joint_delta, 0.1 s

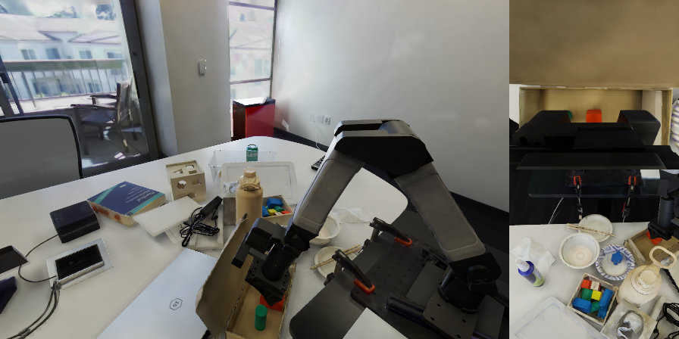R joints 32 132 59 3 0 1, 311 197 31, 29 19 -94, 51 -86 -1, 27. Camera 45 524 637, 65 -60 -47, -67 -74 3

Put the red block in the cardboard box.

R495502512507507497496
